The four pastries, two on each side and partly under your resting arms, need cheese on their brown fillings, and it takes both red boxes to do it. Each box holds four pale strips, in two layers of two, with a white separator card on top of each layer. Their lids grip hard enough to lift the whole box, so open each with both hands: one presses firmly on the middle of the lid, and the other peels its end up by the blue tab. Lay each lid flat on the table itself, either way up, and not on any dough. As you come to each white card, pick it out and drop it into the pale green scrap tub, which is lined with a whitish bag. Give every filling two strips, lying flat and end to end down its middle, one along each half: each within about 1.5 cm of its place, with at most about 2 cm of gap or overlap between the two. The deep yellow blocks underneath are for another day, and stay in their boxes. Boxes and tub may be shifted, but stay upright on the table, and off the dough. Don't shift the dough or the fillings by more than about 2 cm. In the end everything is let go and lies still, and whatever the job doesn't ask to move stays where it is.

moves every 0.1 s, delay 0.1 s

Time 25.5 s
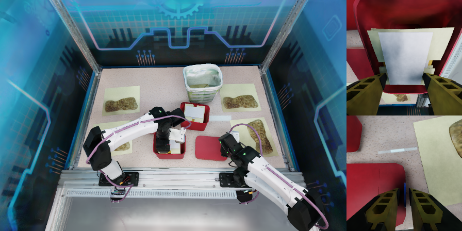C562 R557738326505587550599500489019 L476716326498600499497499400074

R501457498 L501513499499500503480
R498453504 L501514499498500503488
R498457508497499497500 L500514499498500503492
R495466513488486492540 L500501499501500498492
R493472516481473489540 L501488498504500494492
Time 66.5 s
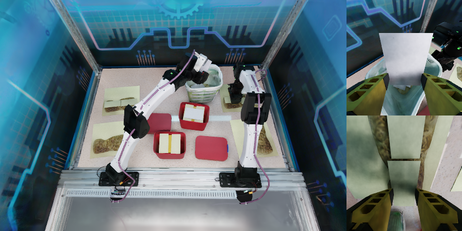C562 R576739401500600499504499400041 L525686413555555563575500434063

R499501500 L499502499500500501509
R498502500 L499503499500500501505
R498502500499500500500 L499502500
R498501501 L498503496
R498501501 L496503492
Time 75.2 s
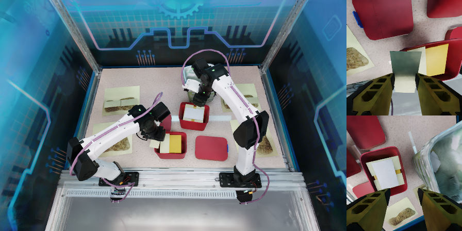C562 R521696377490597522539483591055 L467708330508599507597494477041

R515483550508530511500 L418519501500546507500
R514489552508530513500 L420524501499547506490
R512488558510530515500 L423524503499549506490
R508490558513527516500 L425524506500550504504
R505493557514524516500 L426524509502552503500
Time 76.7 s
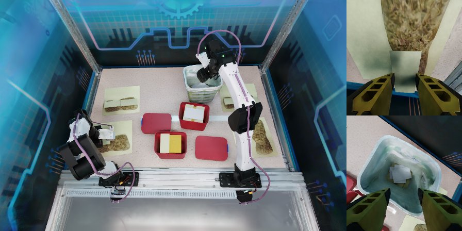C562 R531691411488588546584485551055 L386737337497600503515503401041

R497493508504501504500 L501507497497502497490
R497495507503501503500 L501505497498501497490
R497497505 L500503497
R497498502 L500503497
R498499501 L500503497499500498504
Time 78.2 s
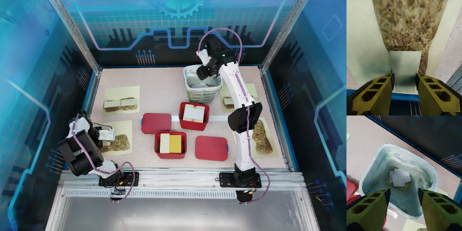C562 R530689413486586549586486549055 L386739336500600500512500401041

hold
R500501494 L500500498
R499501489 L499501497
R497502476498495496500 L499502497
R495494463497490494500 L498503496498500499490
R491481452498483491520 L499503496
R490477444498477488520 L499503496
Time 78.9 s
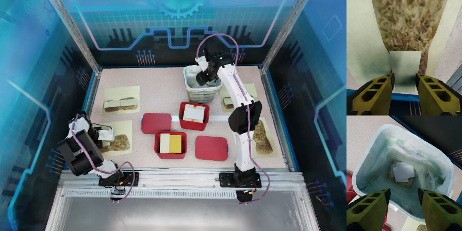C562 R530697409488590542585487552055 L386739336500600500513500401041

R492487436494474486511 L500501498499501500514
R496500431490472483500 L500501498499501500513
R497511432488471483500 L500501498499501500510
R498516434487471483500
R499519436487470485500 L498492502504500502500
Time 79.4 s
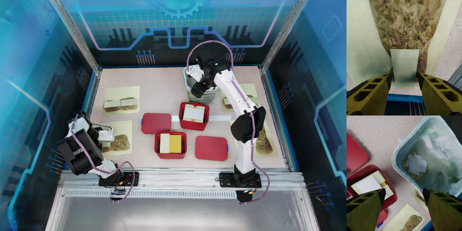C562 R522696389487594531561483577074 L385740335501600499512499401053

R499520438488470486500 L496482505508500505500
R501518443489472488500 L494469509514500509500
R501516449490474490500 L493458511519500512500
R503511460492479493500 L511457506514495508500
R505509466494484494500 L530462499508489502500
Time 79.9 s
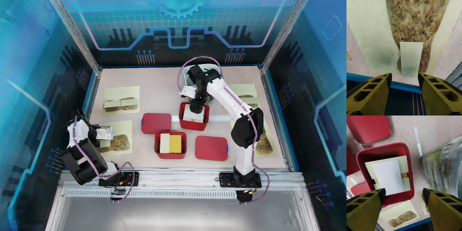C562 R518706374492599515534488593074 L384733338493599510512511401054

R506506474495490496500 L555468493502477494506
R506505480495493497500 L569468490501466490506
R505501484496495497500 L575467489501456489500
R505502485496496497500 L576467487501449488500
R505502486496496498500 L575469486500445488500
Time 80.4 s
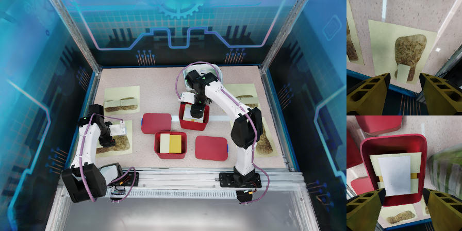C562 R518711369496600509523492597074 L409721336498599514531514406059

R505501486496496498500 L576470487499442488500
R505501486496496498500 L581471489499440488500
R505501486496497498500 L586472490499437487500
R505501486496497498500 L592474490497435487500
R505501486496497498500 L598475491497434486500
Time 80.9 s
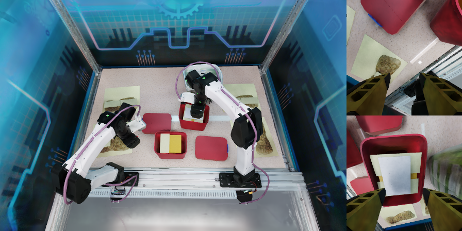C562 R518711369496600509523492597074 L434714331504599510567505426059

R505501487497497498500 L596476492497436486500
R504500488497498498500 L593478493497439486500
R503497491 L577484496498448487500
R502494494 L561489499500457488500
R502494496 L537496505501470492500
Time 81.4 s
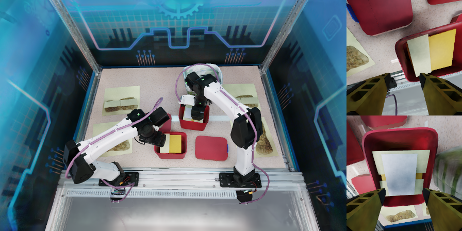C562 R519713367497600506520495598074 L466710324508600505596494474059

R502495497 L524499509502480495500
R501497499 L518499510502488496500
L516498510503493496500
L516494509504496495500
L515491509505497494500
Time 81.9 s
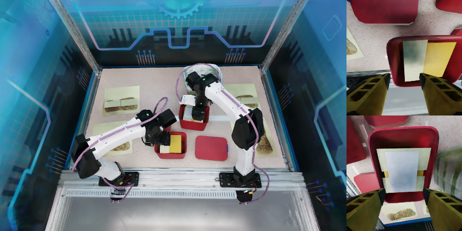C562 R520711366498600505520495598074 L470713324505600502600495494059

L515490509505498494500
L515490509505498494500
L514490509506498494500
L512492507505498495500
L507496504503499497500
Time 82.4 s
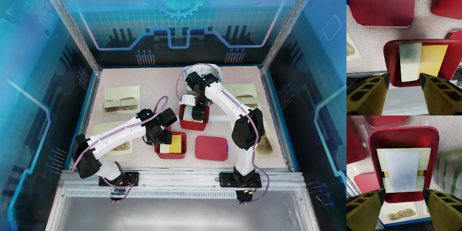C562 R520711366498600505520495598074 L473712325508600504600492496059

L504497503
L501498503
L500499502
hold
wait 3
R499508501499500499500 L501502501
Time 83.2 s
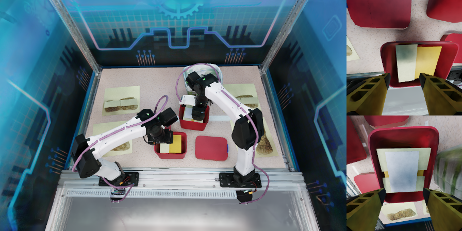C562 R520711366498600505520495598074 L474711326510599505599490496059

R499515502497500498500 L502503501499499502500
R499520502495500497500 L504505501
R499526502494500496500 L505507501498498503500
R499528501493500496500 L503506500498498502500
R499526501494500496500 L502504500
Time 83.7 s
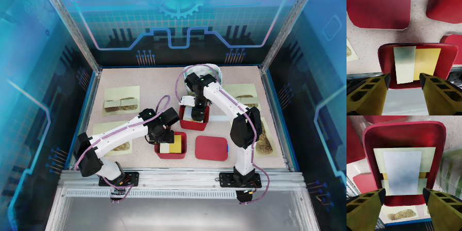C562 R520714366499600503520497598074 L475712327509599505600491497059

R499523501494500497500 L501502500
R500522501495500497500
R500519501496500497500
R500519500496500497500
R500519500496500497500
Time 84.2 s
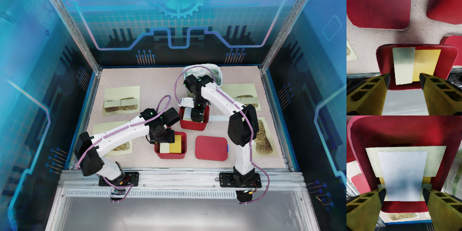C562 R520718366502600499520501598074 L476712327508600505600492498059

R500519500496500497500
R500518500496500497480
R500518500496500497480
R500518498495500498488
R500518498495500498492
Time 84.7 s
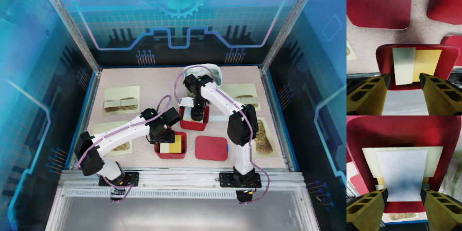C562 R519718366502600499520500598063 L476713327508600505600492499059

R500517498495500498492
R500517498495500498492
R500503498500500501490
R500488498504500503490
R501474497507500506490
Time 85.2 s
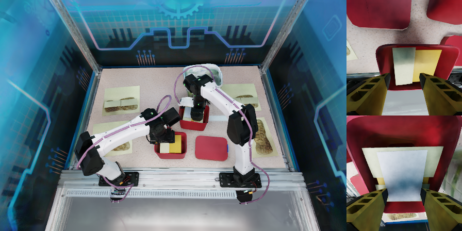C562 R519718366502600499520501598063 L476713327508600505600492499059

R501459496511500508490
R501460497511500508490
R500466498510500507490
R500478499506500505490
R500487499504500503490
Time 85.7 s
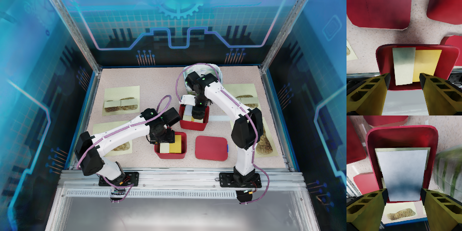C562 R520711366498600505520495598063 L476713327508600505600492499059

R500488499504500503490
R500488499504500503490
R500489499504500503490
R499489500504500503490
R499493501502500502490
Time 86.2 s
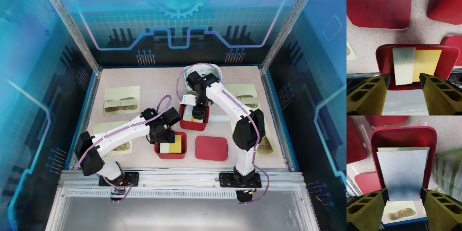C562 R520709365497600507520494598063 L476713327508600505600492499059

R499498501
R499502502
R500502502
R500502502
R500502502
R500502502
R500502502
R500502502
R500501502
R500501502
R500501502
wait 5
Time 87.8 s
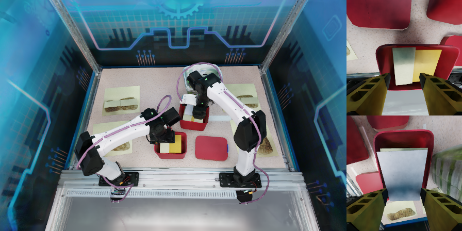C562 R520708365496600508520493598063 L476713327508600505600492499059

hold
hold
hold
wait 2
R501489505502504501490 L499507501499500503500
R503479510504508502490 L499513502497499505500
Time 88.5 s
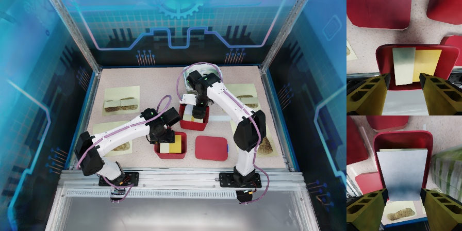C562 R519708365495600508520493598063 L476713327508600505600492499059

R507465524508517504490 L499517502496499506500
R514458534510527506490 L498517502496499506500
R521462545510534508490 L498513501497499505500
R524469552509538510490 L498511501497499504500
R525480558509540512490 L498509501498499504500
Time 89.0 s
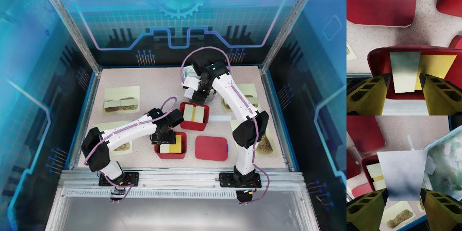C562 R519693379487596525538481591063 L476718327501600500600499499059

R524487563509540514490 L497511501498499504500
R520495561509536515490 L495511500497499504500
R514498562511533516490 L494512499497499505500
R509501551510525513490 L494511499498499504474
R506501544509518510490 L493509499498500504475
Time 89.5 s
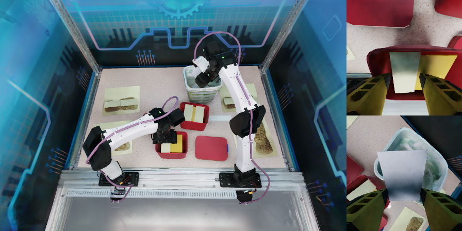C562 R528689401486591540575483564063 L477719327501600499600499499059

R503498532507512507490 L490509498498499505486
R502496525506508505490 L489510498498499505492
R501495516505506503490 L490500499501499502493
R500495511504504503490 L490491499503499499493
R500496509503504502514 L489476498506499493490
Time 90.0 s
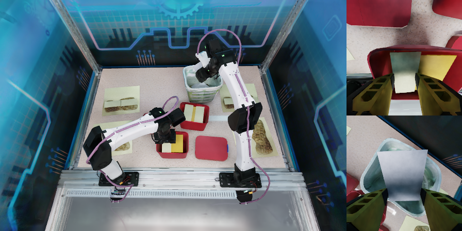C562 R530690411486588546584486553063 L478718328502600499600498499042

R500496508503504502509 L489462498510499488490
R500497508503504502506 L473464501509507491490
R501499506502503502500 L457476504506515498490
R497500497502503502500 L434497508504529507490
R494501488501503501500 L419511508503540512504
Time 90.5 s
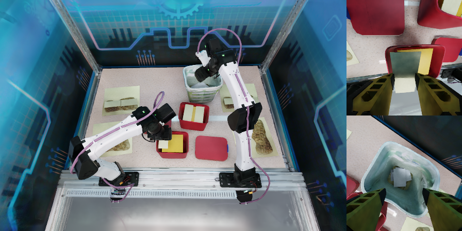C562 R529689412486587548584486552072 L475706329516598510599484494041

R486501464493511504484 L415523505503550513500
R477486446490519507484 L420528504503556512490
R468482430486526509491 L425534504502560511490
R469491417480531509500 L430537507502562510504
R475510413475536506500 L433538509503563509500
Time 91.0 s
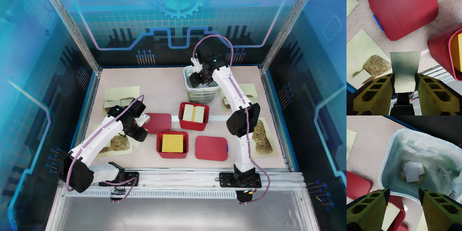C562 R519694400484591539592499538057 L441715335505600506584499446041

R480525415472539503500 L434539512504565507500
R484530424474538500500 L440538513504561506490
R488527433477536498500 L445538513504558506490
R495518448483529498500 L461537509503548506504
R499512458487523498500 L475534506502539505500
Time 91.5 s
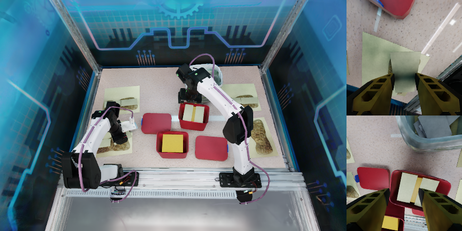C562 R505706375490598516599510498057 L417729339502600505540504408041

R505509470490515497500 L488526501500526503490
R507505478493508497500 L493522497496516502490
R507502483495504497500 L495518493495508501490
R507503484495501496500 L495515490494504501504
R507501485496500496500 L495511489496502501500
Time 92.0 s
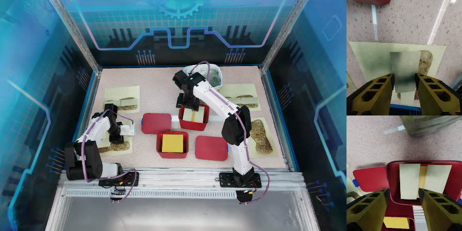C562 R504711370493599509598509481057 L414737342501600504514504401041

R507501485496499496500 L495509489496501501490
R507501485496499496500 L496508489497501501490
R506501485496499497500 L496507489496501501490
R507501485496499496500 L496507488496500501490
R507501485496499496500 L496507488496500501490
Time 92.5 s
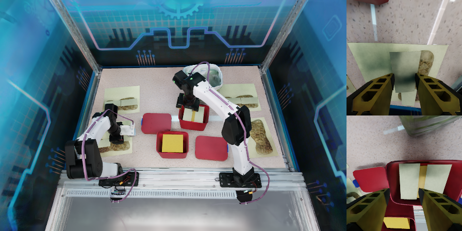C562 R504711370493599509598509480057 L414737342501600504512503401041

R506499487497499497500 L496506489497500501490
R506497489497499498500 L497503493
R506495492 L498501497
R504494495
R503494497
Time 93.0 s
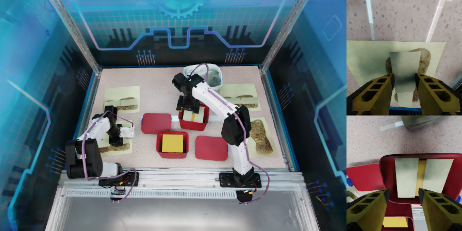C562 R505713367496600505598505481057 L413739339500600500512500401041

R502495499
R501497500
hold
hold
hold
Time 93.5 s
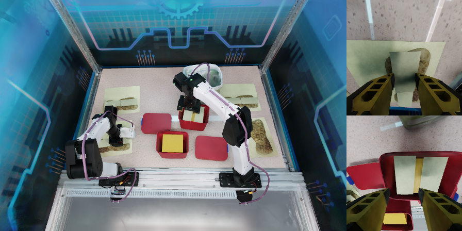C562 R506711366496600506598505481057 L412739339500600500512500401041

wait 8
R499510501498500498500 L501501499499500500490
R499518501496500497500 L501503499
R499524501495500496500 L501503498498500500490
R499531501493500494500 L501504498497500500504
R499532501493500494500 L501503499497500500514
R500529501494500495500 L501503499497500500513
R500522500495500496500 L501503499498500500509
R500519500496500497500 L501503499
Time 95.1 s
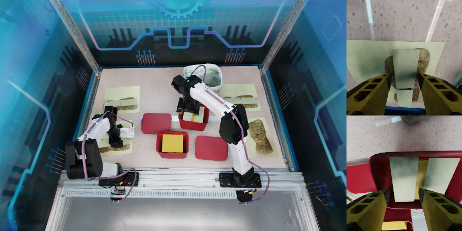C562 R506717366499600501598501481057 L412739339500600500512500401053

R500519500496500497500 L500494504503500500500
R500519500496500497500 L500484508509500501500
R499516500497500497477 L499470513518500501500
R500514500497500497478 L499457517525500502500
R500513501497500498488 L499460512519500501500
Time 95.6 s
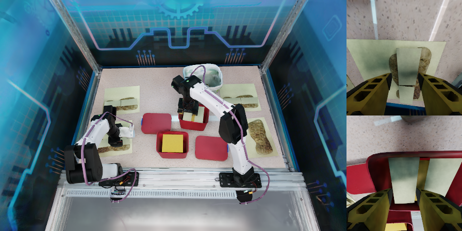C562 R506718366500600500598500481041 L412735341499600509512509401053

R499513500497500498500 L500470506510500501500
R499504500499500499500 L501474502
R499495501502500501500 L500469504
R500480501505500504500 L500469504
R500466500508500506500 L500474503
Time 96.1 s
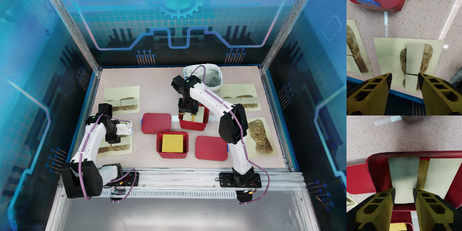C562 R506718366500600500598500481035 L412725343498598520512520403053

R516464494508499506500 L500482500
R532468488506498504500 L500485501
R553483481503496501500 L500487502
R564494482502494499500 L500487504504500500500
R569503482502492499500 L500487505504500500500
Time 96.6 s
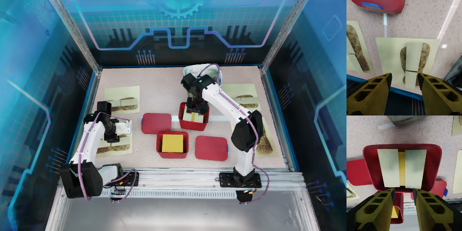C562 R518708360497600504598503482035 L412722342498598518512518402053

R566504484504490500500 L500487506504500500500
R564509485505489500500 L500488506505500500500
R563513487505488500500 L500491505504500500500
R563518487505487500500 L501495502
R563520489505486499500 L500497502
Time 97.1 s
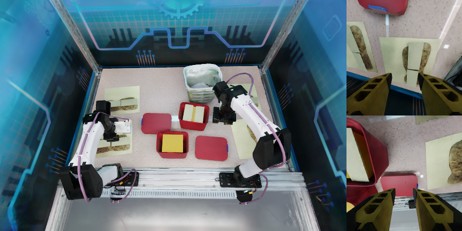C562 R546711348500600500599500485035 L412719342498598521512521403053

R564521489505486499500
R564521490506485499500
R565522489505484498500
R566522490505483497500
R566523490505482497500
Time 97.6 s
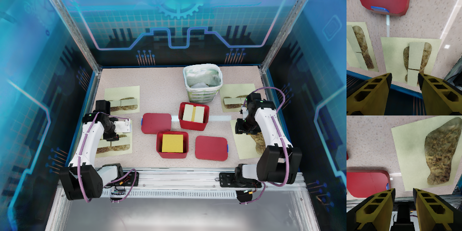C562 R577721336500600499600500491035 L412718343498598522512522403053

R568524490505482496500
R563525492506482496500
R557526495505483495500
R542527500503484496500
R531527504503487497500
